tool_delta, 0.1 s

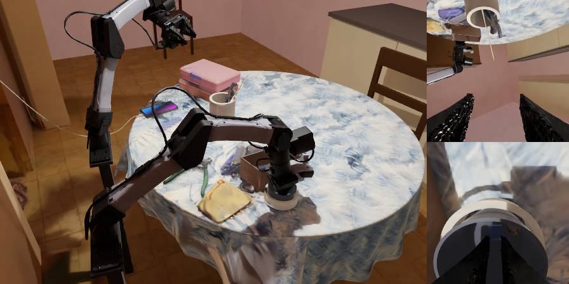R 217 742 791, 18 98 7, 31 1 -95, 17. L -92 411 1275, 80 42 -43, 53 -16 83, 59. Camera 770, 0 57 82, 100 0 0

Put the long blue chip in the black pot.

R509500487500505500511 L500500500500500500499
